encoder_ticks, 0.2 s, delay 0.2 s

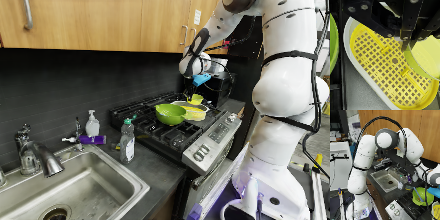R joints -20 24 -15 -118 -16 148 -14, 503 -379 352, -2 -27 -96, -10 -96 27, 4. Camera 12 539 687, 55 -74 -39, -77 -63 11
1819,2319,1883,710,1863,3735,1891,4

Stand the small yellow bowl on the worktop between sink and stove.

1826,2260,1880,659,1850,3717,1884,0
